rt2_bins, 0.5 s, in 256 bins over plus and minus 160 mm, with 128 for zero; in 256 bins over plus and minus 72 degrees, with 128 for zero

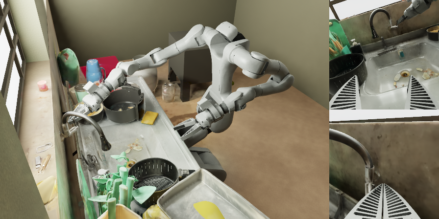R 852 69 289, 83 43 -36, 47 -88 1, 0. L 363 260 227, 93 1 -36, -10 -96 -27, 119. Camera 796 1252 1107, -28 -78 -56, -94 34 0

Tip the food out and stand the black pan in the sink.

0 115 102 140 128 128 128 255 128 128 128 128 128 128 3
